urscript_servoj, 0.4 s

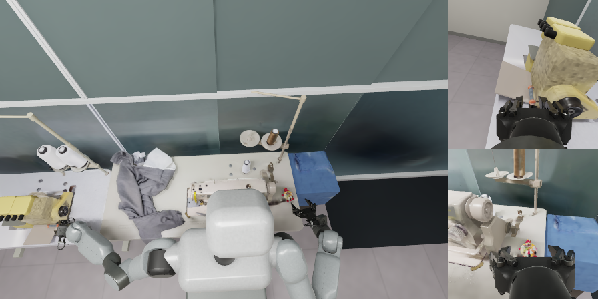R joints 62 -72 -102 121 25 -23 -41, 292 -432 139, 79 17 -59, 21 -98 0, 86. L joints 65 -49 -75 -53 -59 16 -27, 247 950 50, 22 81 -55, 96 -9 25, 38. Camera -95 4 1445, 50 -2 -87, -5 -100 0
servoj([1.0887, -1.2611, -1.7719, 2.1163, 0.4396, -0.3981, -0.7081]) # right
rq_move(9) # right
servoj([1.1346, -0.8550, -1.3019, -0.9223, -1.0302, 0.2840, -0.4645]) # left
rq_move(146) # left

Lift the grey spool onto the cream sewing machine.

servoj([1.1344, -0.8486, -1.2510, -0.8938, -0.9806, 0.2455, -0.4433]) # left
rq_move(145) # left
